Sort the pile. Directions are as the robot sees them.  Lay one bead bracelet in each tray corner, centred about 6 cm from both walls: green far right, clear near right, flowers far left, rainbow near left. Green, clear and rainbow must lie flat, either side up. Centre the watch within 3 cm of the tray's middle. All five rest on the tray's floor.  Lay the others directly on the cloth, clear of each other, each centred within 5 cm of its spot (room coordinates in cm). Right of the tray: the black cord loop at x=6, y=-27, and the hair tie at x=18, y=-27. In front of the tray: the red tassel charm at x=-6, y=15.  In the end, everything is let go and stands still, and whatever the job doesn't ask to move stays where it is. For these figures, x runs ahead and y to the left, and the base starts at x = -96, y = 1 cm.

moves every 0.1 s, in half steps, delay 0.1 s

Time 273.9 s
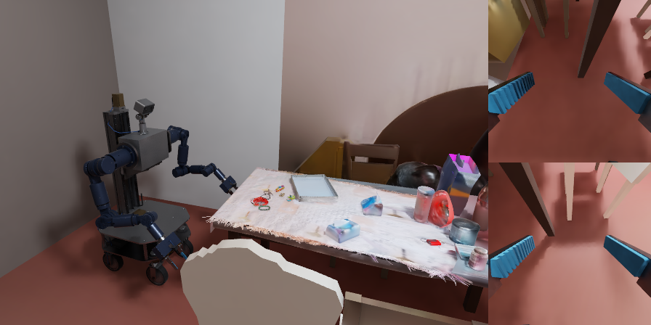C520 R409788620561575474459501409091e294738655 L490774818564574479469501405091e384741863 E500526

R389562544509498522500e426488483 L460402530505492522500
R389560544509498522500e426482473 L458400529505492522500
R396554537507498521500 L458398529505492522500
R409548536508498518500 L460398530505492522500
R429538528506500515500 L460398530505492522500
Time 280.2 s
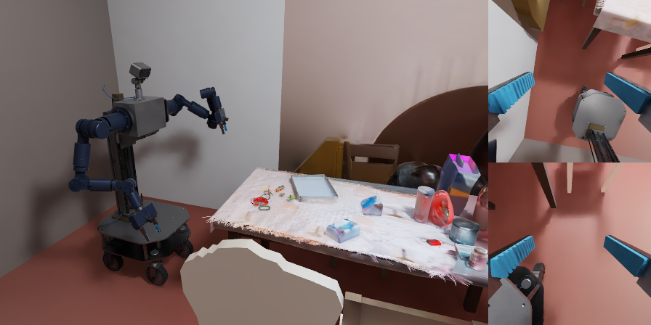C520 R375750633542589482462499408091e273678650 L466654837524597497487500401091e446631883 E500526

B518494494
B519492493
B519492492
B519492492
B519492492
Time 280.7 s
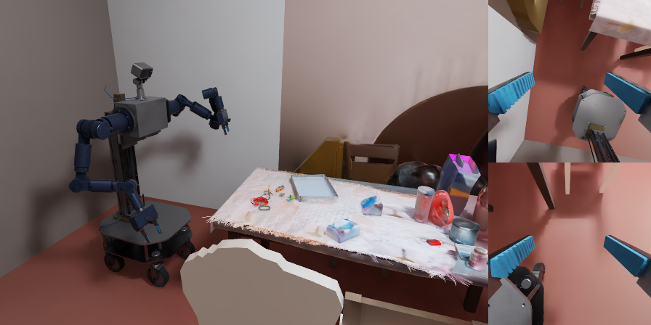C520 R377750629542589481460499408091e275678647 L471654831524597497485500401091e451631878 E500526

B519492492
B519492492
B519492492
B519492493
B519492493
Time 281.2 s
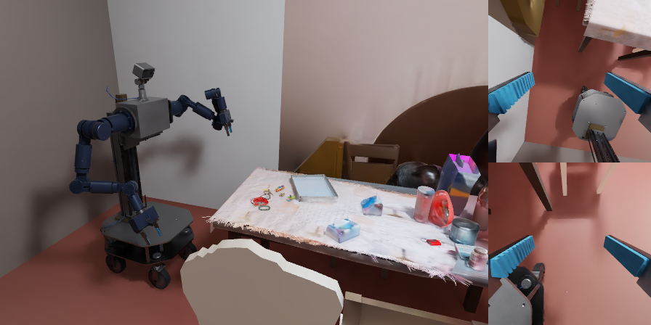C520 R379750623541589480458499409091e277678643 L476654824524597496484500401091e458631871 E500526

B519492492
B519492492
B520492492
B520492492
B520492492
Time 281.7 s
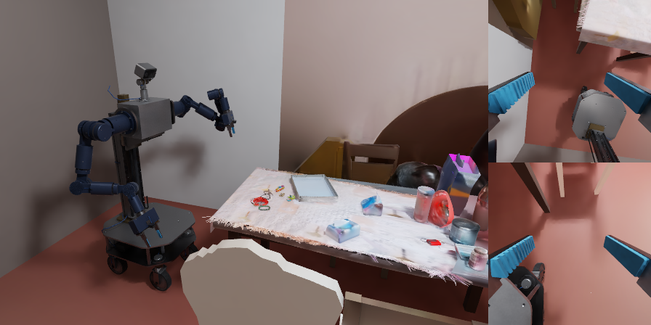C520 R381750618541589480457499410091e280678640 L482654817524597496482500402091e464631864 E500526

B520492492
B519492492
B519492493
B519492493
B519492492
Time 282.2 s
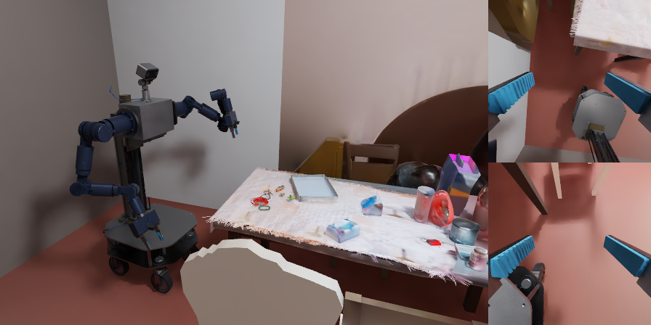C520 R383750612541589479455499411091e282678636 L487654810524597495480500402091e470631857 E500526

B519492492
B519492492
B519492492
B519492492
B520492492
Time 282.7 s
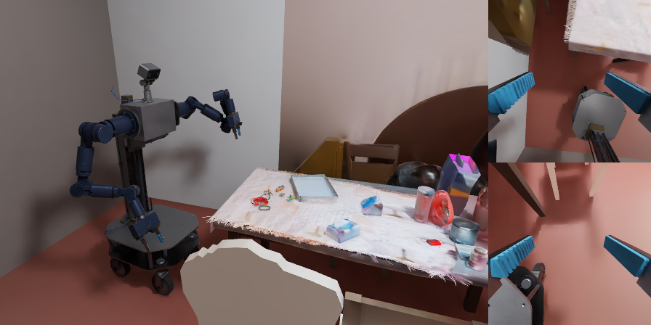C520 R384750607540589478454499411091e284678632 L492654802524597495478500402091e476631850 E500526

B520492492
B520492493
B519492492
B519492492
B519492492
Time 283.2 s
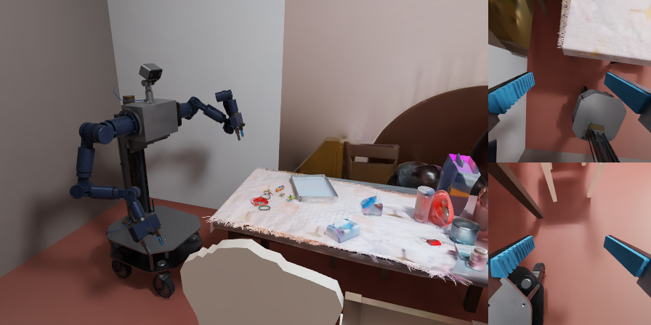C520 R385750601540589477452499412091e286678629 L497654794523597494477500403091e482631843 E500526

B519492492
B519492492
B519492493
B519492493
B519492492
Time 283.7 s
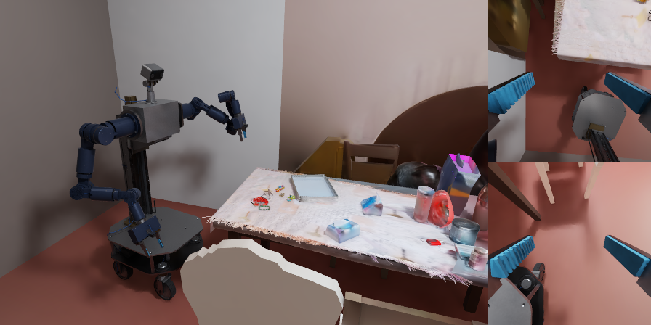C520 R387750596539589477450499413091e287678625 L502654787523597494475500403091e487631835 E500526

B520492492
B520492492
B520492492
B520492492
B519492492
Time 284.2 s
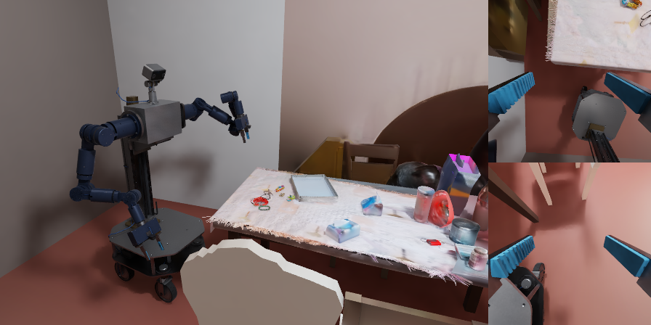C520 R388750590539589476449499414091e289678621 L507654779523597494473500404091e493631828 E500526

B519492492
B519492492
B519492492
B519492492
B519492493
